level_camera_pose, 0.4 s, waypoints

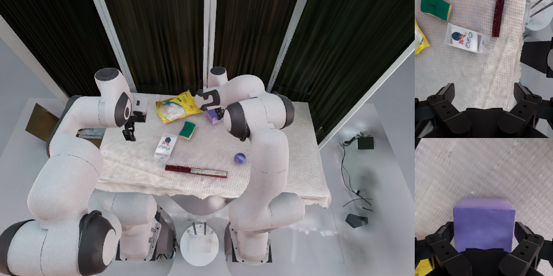R 55 1118 795, -1 100 -1, 56 0 -83, 85. L -291 861 523, 0 100 1, -1 1 -100, 85. Camera 1165, 1 87 49, 100 -1 0
R514779449499600499556500417085 L427715381500600501499501400085

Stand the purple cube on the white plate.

R514781449500600499555500417041
